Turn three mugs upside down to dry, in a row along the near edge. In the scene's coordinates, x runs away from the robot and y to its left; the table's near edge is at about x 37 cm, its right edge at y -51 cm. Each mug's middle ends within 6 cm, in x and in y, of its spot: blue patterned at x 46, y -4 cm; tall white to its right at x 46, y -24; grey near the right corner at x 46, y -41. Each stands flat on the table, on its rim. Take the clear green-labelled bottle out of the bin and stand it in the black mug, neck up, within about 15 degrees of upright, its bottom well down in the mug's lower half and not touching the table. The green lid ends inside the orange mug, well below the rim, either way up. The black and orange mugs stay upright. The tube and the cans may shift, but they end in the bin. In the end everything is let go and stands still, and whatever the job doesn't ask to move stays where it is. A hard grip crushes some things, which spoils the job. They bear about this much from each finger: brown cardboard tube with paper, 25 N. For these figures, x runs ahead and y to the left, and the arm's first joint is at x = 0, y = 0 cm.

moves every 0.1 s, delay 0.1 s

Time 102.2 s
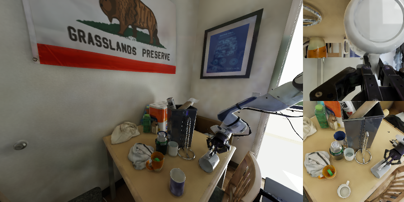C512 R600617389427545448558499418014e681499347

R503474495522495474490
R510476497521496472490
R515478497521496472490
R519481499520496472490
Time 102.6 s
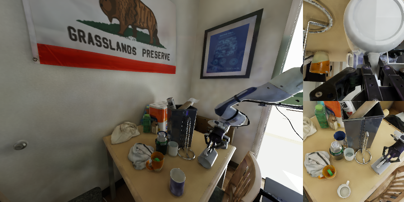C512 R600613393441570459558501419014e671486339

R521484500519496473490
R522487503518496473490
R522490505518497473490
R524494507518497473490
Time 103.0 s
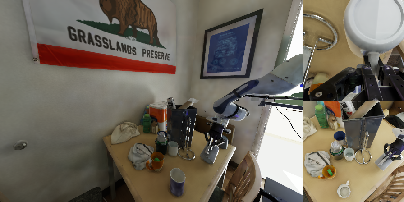C512 R605613398461588473559501419014e661478330

R525497509519497473490
R527501510519498473490
R529505511519498474490
R529510509518498474490
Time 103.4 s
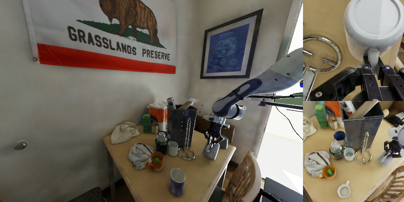C512 R610613404485598490560501420014e655474326

R529516508518498475490
R526523504517499476490
R500500500500500500490
R500500500
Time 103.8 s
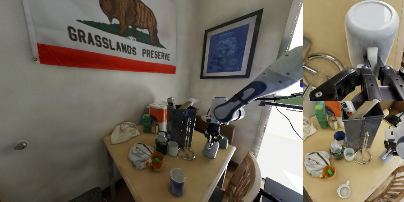C512 R613613409497600501559502419014e652474325

R496500496
R496500496
R496500496
R496500496
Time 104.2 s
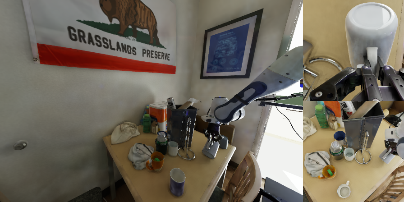C512 R613613409497600501558503419014e652474325

R496497492494499506490
R497493488490499511490
R499494485486499515490
R502494484483499517490
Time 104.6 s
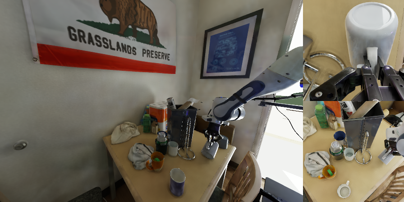C512 R612613407487599494558503418014e654474326

R503495485482499519490
R502497485481499520490
R500500486481498521490
R498500488483498520490
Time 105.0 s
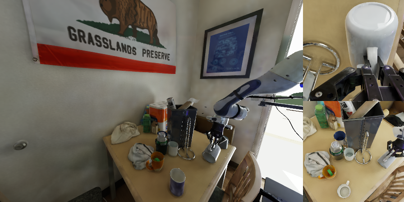C512 R613615402468592478557499418014e660478330

R497498491487498516490
R496497493489498513490
R495496493491498511490
R495495491491497510490
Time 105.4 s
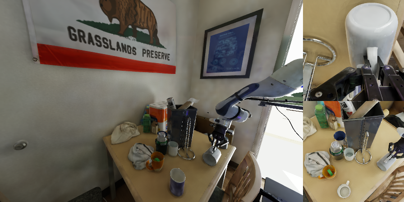C512 R614618401456584469556499417014e667483336

R496496491492497508490
R497498490493497507490
R497500490494498505490
R497500490495498504490
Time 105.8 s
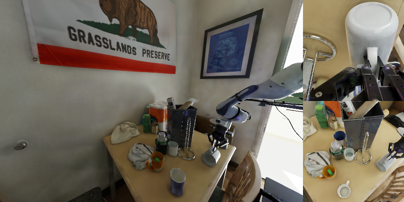C512 R613618401451580465557499418014e670485339

R498500490496498503490
R498500489497497502490
R498500489497497502490
R498500489497497502490
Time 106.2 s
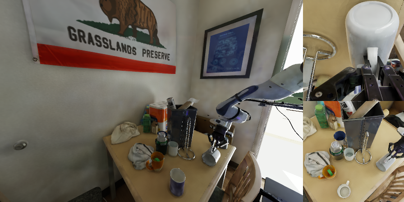C512 R613618401449578464557498418014e671486339

R498500489497497502490
R498500489497497502490
R498500489497497502490
R498500489497497501490
R498500489497497501490
R498500489498497501490
R498500489498497501490
R499500489497498501490
R499500490498498501490
R500500500500500500490
hold
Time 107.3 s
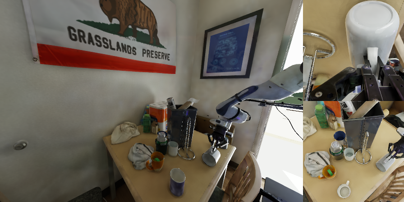C512 R613618400449578463558499418014e671487339

hold
hold
R500500501500500500514
R500500501500500500513
R500500501500500500512
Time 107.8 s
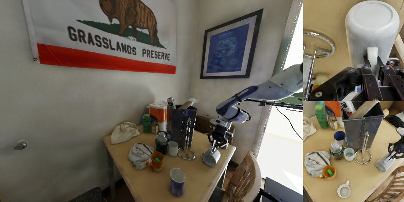C512 R613618400449578463558499418021e671487340

hold
hold
hold
hold
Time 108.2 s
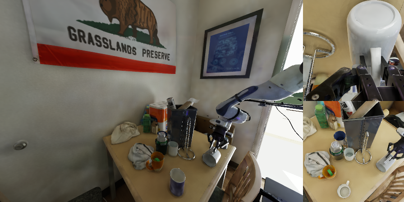C512 R612619400449577462558499418026e672488340

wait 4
R499497498497499505500
R497496496494497509500
R497496496494497510500
R496496496492497513500
R495495495490497515500
R495495495492498513500
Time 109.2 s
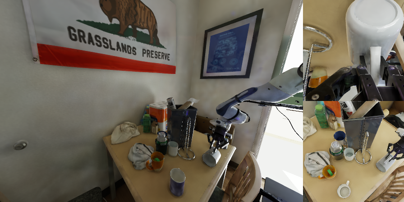C512 R612618398444571456561499420026e674491342

R495497496491498513500
R494498496491497514500
R495498496492497512500
R496499498494498508500
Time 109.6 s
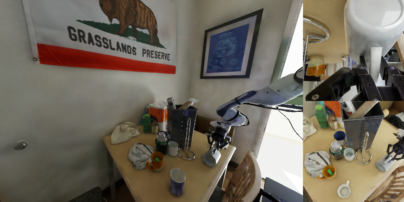C512 R610618396438559448563499423026e679497346

R499499500497500505500
R500499500499500503500
hold
hold
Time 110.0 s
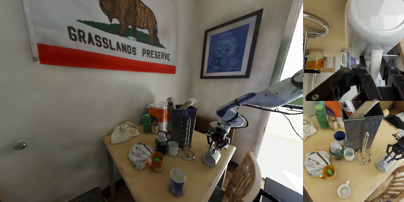C512 R609618397436555447564500423026e680500348

hold
R501500500499500501474
R501500500499500500474
R501500500500500500477
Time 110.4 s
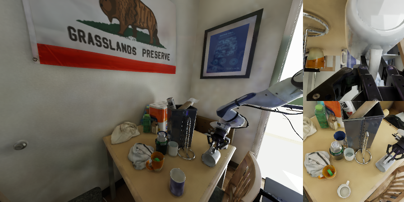C512 R609617397435554446564500423013e680500348

R501501500500500499486
R500501500500500499486
R500501500500500499486
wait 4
R499495498503499495490
R498490497507499492490
R497485496511498486490
R497480495516497481490
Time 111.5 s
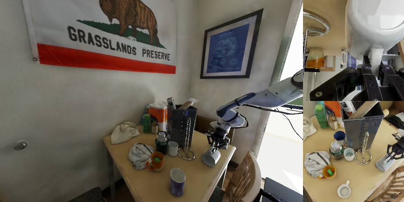C512 R609617397436555447564500423013e679499347

R500478495519496477490
R503477493520496474490
R507479492520496474490
R510482492520496474490
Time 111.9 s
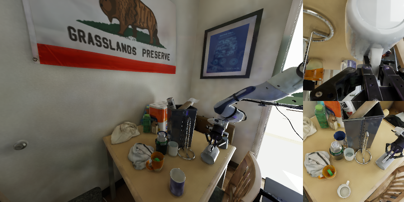C512 R607614398450575457567502426013e670487340

R513486493521497475490
R515489495521497475490
R516491497521498476490
R517493499522498476490
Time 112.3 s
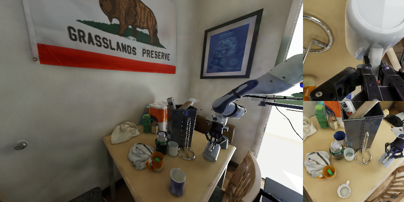C512 R609613398469590470571501430013e660478331

R518495501522498477490
R519496502523498477490
R520498504523498478490
R520499505523498478490
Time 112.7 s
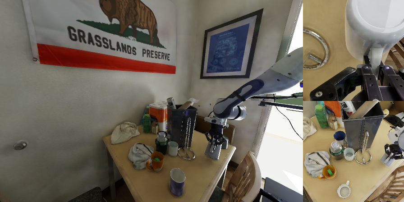C512 R613615399489599488574500433013e654474325

R519500506524499479490
R517501507524499481490
R514503507524498482490
R512504507524498483490
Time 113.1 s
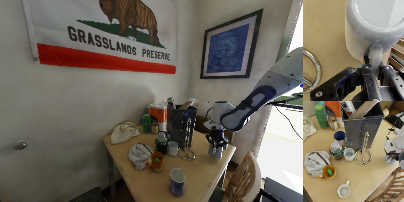C512 R619619401511599508576497436013e650473323

R509505507525498485490
R505508508524498487490
R499505506518499492490
R497506505515499494490
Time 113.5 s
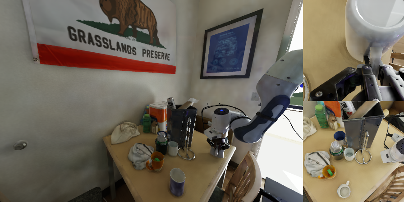C512 R622622402525593527578497438013e647474325

R499505506513500494490
R501503508514500493490
R500503509512500493490
R499503509511500495490
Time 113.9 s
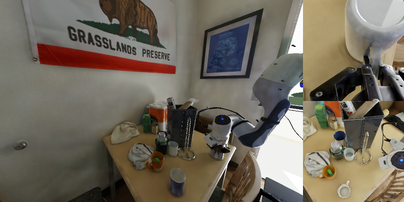C512 R623626402531587538579498439013e645475327

R498503508509500496490
R498504508508500497490
R499504507507501498490
R498502506506501499490
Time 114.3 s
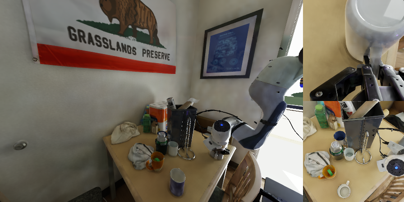C512 R623628403535583543580498440013e643477330

R498501505505501500490
R498499505504501500490
R498498505503501500490
R498498504503501500490
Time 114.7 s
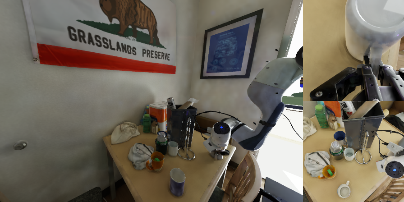C512 R623629403536582545580498440013e643478331

R498498504503501500490
R498498503
R498498503
R498498502
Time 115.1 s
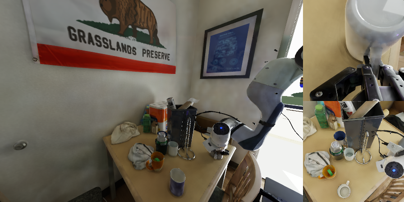C512 R623629404536581546579499439013e643478331

R498498501
R498498500
R498498500
R499498500
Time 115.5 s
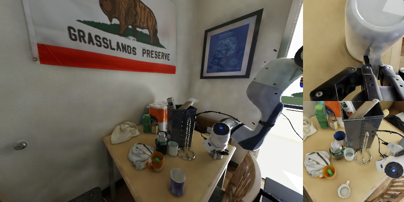C512 R623629404536581547579500439013e642478331

hold
hold
R501499500
R502499500
R501499500
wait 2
R499491497499500501540
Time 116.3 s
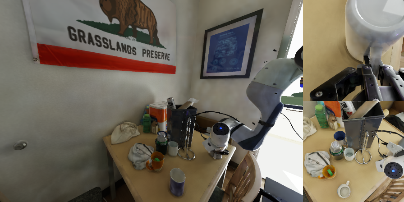C512 R623629404536581547579500439013e642478331

R496483494497500502540
R490472486495499504540
R484466476491498506531
R477468465489497508521
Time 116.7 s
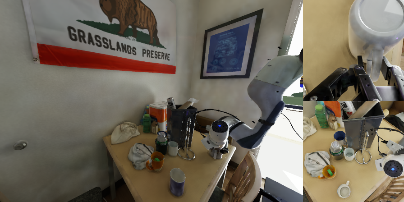C512 R620623404535582545579500439043e642475326

R474470459488496509512
R481479464490497507500
R479485464490496507500
R475489463490496508500
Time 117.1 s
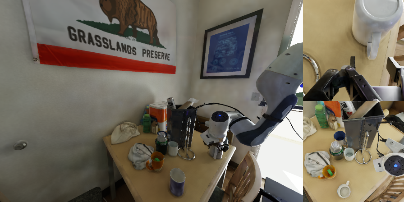C512 R612615396530587539580499440054e642470316

R472493464490496509500
R467494464490495509500
R464496464490495509500
R461497463490495509500
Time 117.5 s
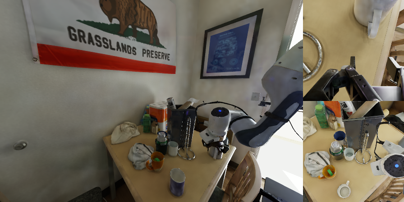C512 R604614387524592531581498442054e641468310

R470498472492495508500
R469499473493495508500
R467499473492495508500
R461500470491495509500
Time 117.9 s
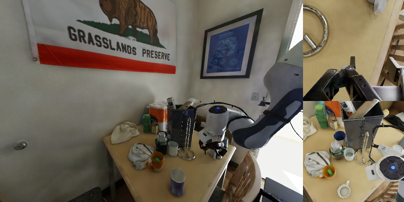C512 R595613379519595525583498444054e639468306

R468499476493496508500
R465499478493496508500
R462498481492496508500
R456499480491495509500
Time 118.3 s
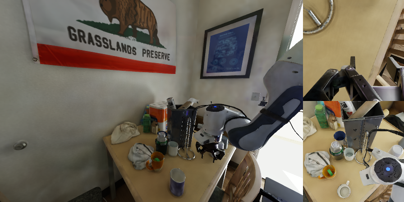C512 R585613371514597518584498446054e638468305

R464499487493496507500
R462501489492496507500
R458503490490496507500
R452504489488495507500
